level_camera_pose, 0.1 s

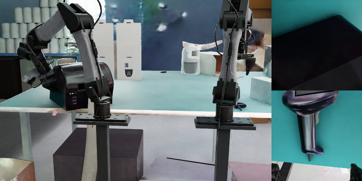R 472 217 1376, -1 100 -1, 100 1 0, 72. L -398 271 1409, 17 82 55, -39 -45 80, 94. Camera 369, 0 21 98, 100 1 0
R618554594499600499600501500072 L401568602517582555461455580094

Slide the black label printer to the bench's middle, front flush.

L407566605527578557462454581094
